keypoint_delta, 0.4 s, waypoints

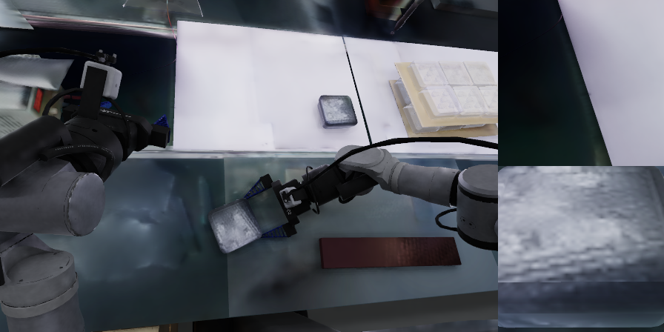R 129 690 135, -83 41 -37, -41 0 91, 103. L -141 470 290, 14 56 82, 98 1 -18, 103. Camera 696, 16 92 37, 99 -17 0

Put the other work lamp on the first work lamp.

R473501486500499500500500500
